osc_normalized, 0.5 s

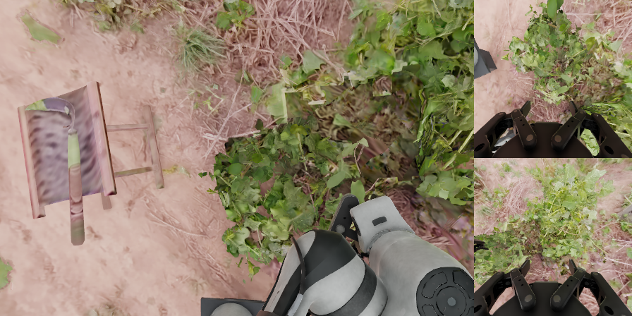R 348 -357 520, 47 -3 -88, 1 -100 4, 90. L 360 -19 335, 2 4 -100, 93 -38 0, 90. Camera 506 139 1033, 0 16 -99, 0 -99 -16

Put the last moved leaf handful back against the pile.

[0.000, 0.000, 0.000, 0.000, 0.000, 0.000, -1.00, 0.001, 0.000, -0.004, 0.001, 0.000, 0.000, -1.00]
